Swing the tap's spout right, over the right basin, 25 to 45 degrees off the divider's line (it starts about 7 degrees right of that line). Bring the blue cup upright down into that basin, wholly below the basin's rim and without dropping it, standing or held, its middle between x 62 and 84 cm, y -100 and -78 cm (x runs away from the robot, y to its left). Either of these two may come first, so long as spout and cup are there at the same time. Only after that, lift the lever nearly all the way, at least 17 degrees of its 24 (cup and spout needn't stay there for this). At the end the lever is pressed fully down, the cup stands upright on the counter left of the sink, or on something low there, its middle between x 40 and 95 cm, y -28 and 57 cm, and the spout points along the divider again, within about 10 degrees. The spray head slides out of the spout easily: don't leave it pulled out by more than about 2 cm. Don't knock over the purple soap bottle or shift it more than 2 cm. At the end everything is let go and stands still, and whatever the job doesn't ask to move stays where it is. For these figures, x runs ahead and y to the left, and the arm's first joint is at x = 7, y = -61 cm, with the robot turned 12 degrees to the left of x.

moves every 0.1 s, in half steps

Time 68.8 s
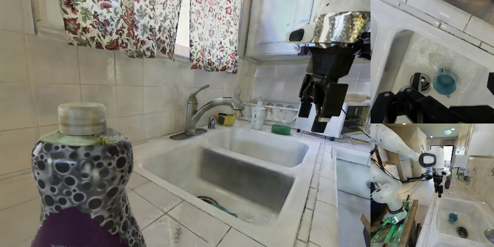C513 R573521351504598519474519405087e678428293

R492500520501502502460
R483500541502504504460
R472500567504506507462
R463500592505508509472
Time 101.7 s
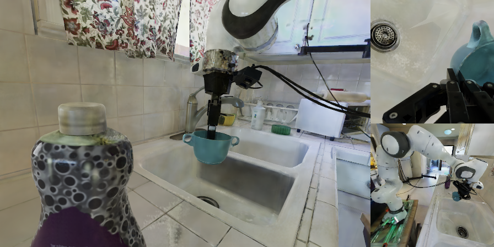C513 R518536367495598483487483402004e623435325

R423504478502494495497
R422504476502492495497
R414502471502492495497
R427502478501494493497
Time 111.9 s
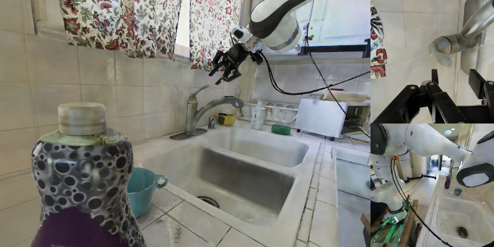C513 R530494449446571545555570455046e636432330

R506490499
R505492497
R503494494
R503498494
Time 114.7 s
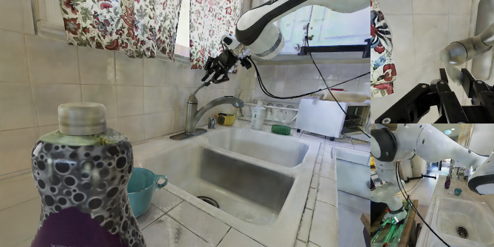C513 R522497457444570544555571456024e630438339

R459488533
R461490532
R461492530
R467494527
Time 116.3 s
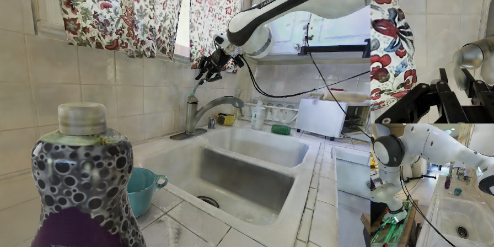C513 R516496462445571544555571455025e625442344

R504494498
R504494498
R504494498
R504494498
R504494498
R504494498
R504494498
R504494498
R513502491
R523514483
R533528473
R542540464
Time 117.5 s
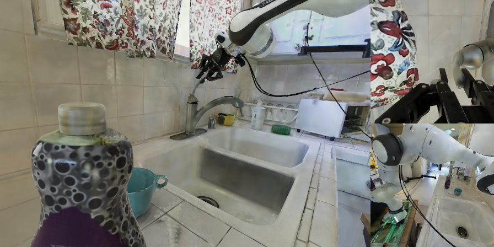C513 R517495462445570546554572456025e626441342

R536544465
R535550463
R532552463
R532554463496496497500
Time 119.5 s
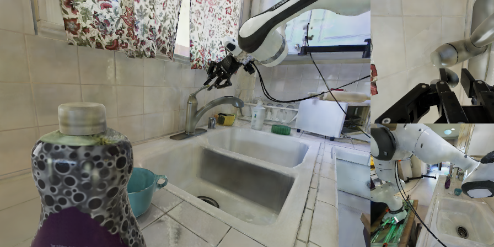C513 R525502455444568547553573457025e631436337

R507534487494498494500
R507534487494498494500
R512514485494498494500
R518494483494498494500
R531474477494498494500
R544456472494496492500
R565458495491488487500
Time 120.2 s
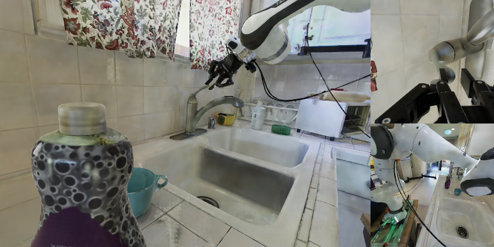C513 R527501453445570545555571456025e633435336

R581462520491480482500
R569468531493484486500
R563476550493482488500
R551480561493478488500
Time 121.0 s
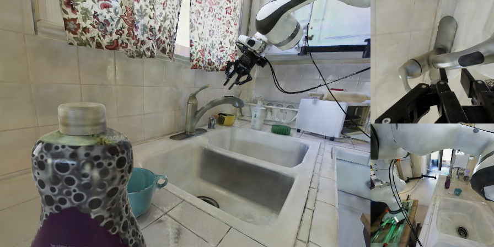C513 R550501462451584524576555464025e638436342

R551496600493472483500
R552504602494472480500
R548510595496474480500
R538532584497478481500
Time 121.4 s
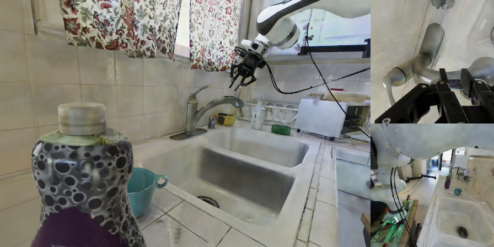C513 R559504471455588512584547473025e638444353

R528552574500480482500
R521556561501484484500
R513566545501488486500
R506570533502492487500
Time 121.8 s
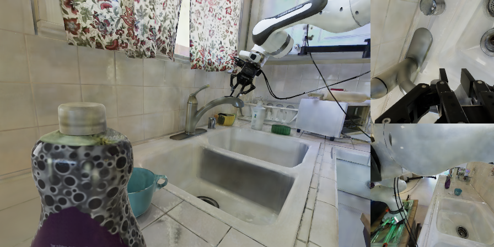C513 R561515476458591506588542479025e636451361

R506558524502496487500
R504540503505500488500
R501526484507504487500
R498508458507510487500
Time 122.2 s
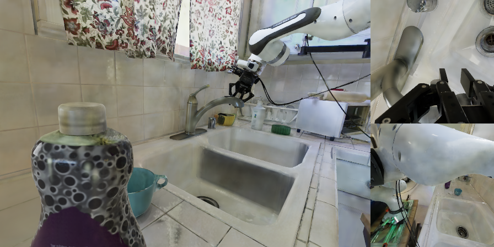C513 R562524475461592504590539480025e635453362

R500494436507514487500
R503480419507526487500
R505474407505534488500
R512474424506532490500
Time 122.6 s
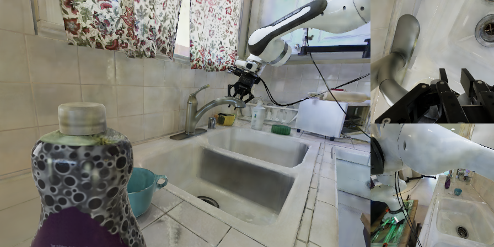C513 R558525464464593507589536472025e635445354

R511478422507536492500
R508480421505542493500
R508484434506538494500
R498482428506536494500
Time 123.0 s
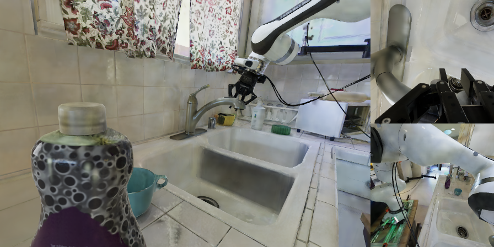C513 R557525452467594512584535459025e636438343

R490480426506538494500
R492480443506532494500
R493478452507526496500
R496476466508522498500
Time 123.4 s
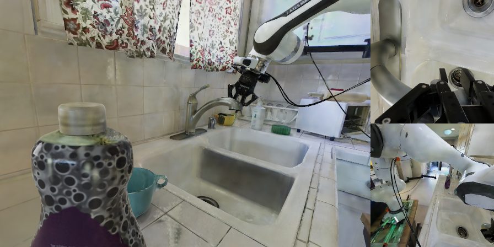C513 R554525442470594515579533449025e637434336

R501476486508518498500
R504476500508514498500
R513454511508510498500
R519432519508508498500
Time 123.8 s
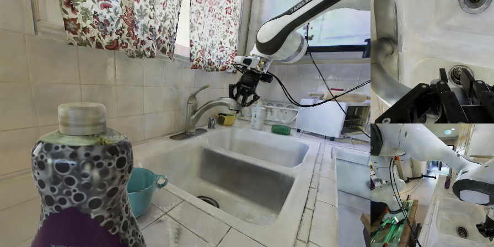C513 R554525439471594516578533446025e638432333

R532390522508508498540
R542356519506508499540
R537328505505506497540
R525360505505506497540
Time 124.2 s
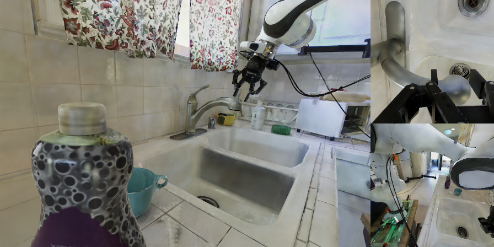C513 R559509439470594518577534446051e642429328

R515360494505506497540
R510376493503508496531
R507380492503508496521
R503408501503508496512
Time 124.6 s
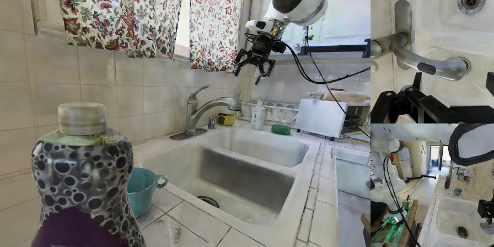C513 R560495435470594518577535446084e645428323

R502436508504508495500
R501460515504508495500
R501474520504508495500
R501476520503506496500
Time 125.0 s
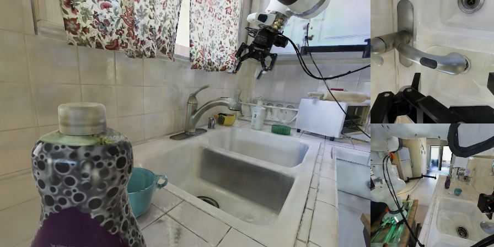C513 R560490434470594518577535446087e646427322

R501476520503506496500
R499476519503506496500
R497482515
R497492511
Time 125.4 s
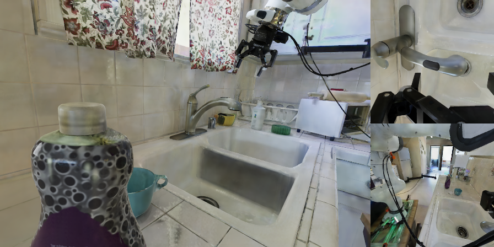C513 R560487435472594520576534445087e646427322

R498500508
R500504504
hold
hold
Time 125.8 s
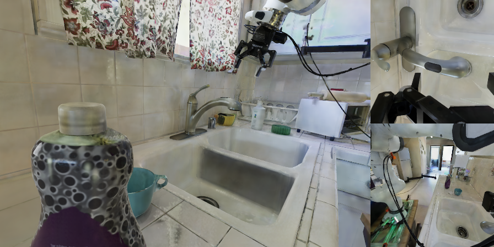C513 R560488437473594520576534444087e645428323

R501498497
R500498496
R501498497
R503498496
R503498496
R503498496
R503498496
R503498496
R503498496
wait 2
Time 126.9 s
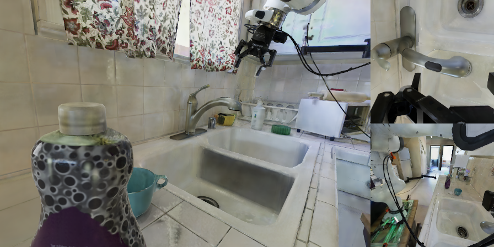C513 R560487436473594520576534444087e645428323

hold
hold
R502504499
R502504499
R502504499
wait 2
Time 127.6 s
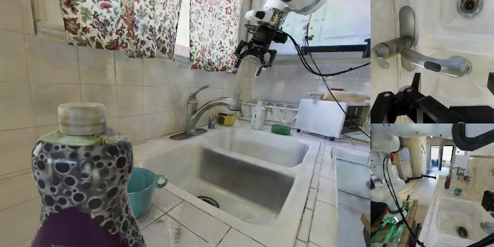C513 R560487436473594520576534444087e645428323

hold
hold
hold
hold
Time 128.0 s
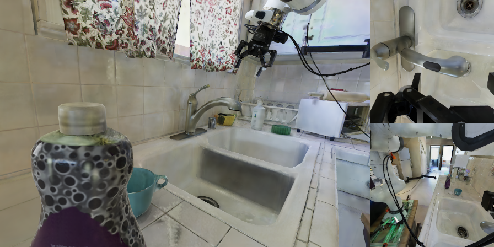C513 R560487436473594520576534444087e645428323

hold
hold
hold
hold
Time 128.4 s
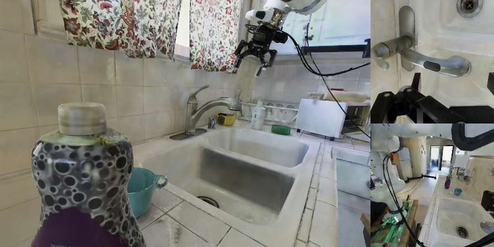C513 R560487436473594520576534444087e645428323

done
